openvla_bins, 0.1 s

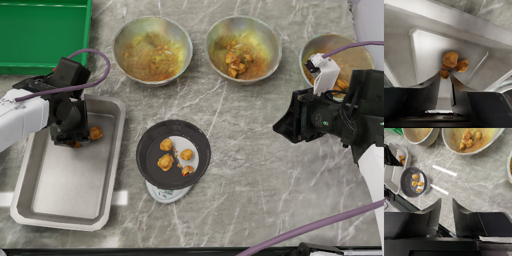R 190 -13 763, -55 -25 79, 83 -23 50, 30. L -268 27 862, -10 18 98, 99 -11 12, 21. Camera 848, 8 -37 -93

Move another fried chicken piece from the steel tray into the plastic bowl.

128 128 128 128 128 128 95 128 126 120 127 128 128 60
